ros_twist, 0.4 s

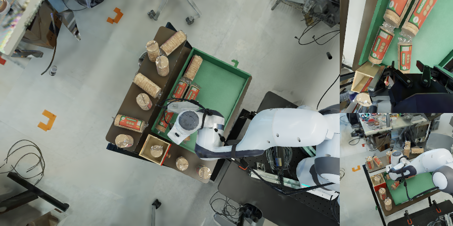R 632 140 87, -1 0 -100, -82 -57 1, 78. Camera 655 237 1225, 6 -11 -99, -85 -52 0

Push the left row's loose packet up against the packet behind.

twist: {linear: {x: 0.000, y: -0.002, z: -0.089}, angular: {x: 0.00, y: 0.00, z: 0.00}}
gripper: {position: 0.078}
